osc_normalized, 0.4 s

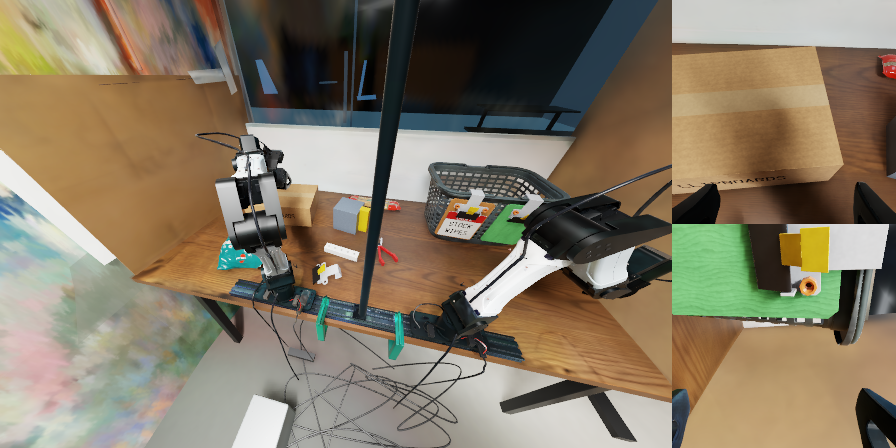R 275 -588 206, 99 -9 -12, 11 -10 99, 88. L 329 374 278, 82 1 -58, 2 -100 0, 69. Camera -296 9 621, 76 17 -63, 22 -98 0

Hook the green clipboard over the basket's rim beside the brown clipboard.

[-0.017, 0.001, -0.001, 0.002, 0.004, -0.019, -0.59, 0.000, 0.000, 0.000, 0.000, 0.000, 0.000, -0.27]
